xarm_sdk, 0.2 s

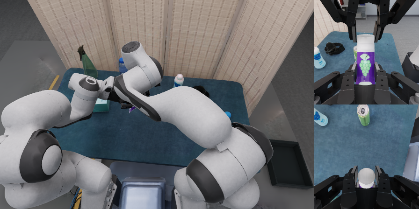R 376 14 356, 8 -16 -98, -99 -14 -6, 34. L 373 66 308, 4 -88 -47, -100 -5 0, 29. Camera -179 -48 1108, 56 1 -83, 6 -100 2
right.set_servo_cartesian([375.7, 13.8, 356.1, -176.3, -9.6, -82.7])
right.set_gripper_position(337)
left.set_servo_cartesian([372.7, 66.5, 308.5, -179.7, -61.8, -87.4])
left.set_gripper_position(291)

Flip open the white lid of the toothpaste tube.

right.set_servo_cartesian([375.3, 13.6, 356.3, -176.4, -9.8, -82.7])
right.set_gripper_position(0)
left.set_servo_cartesian([372.6, 66.7, 308.4, -179.7, -61.8, -87.5])
left.set_gripper_position(0)
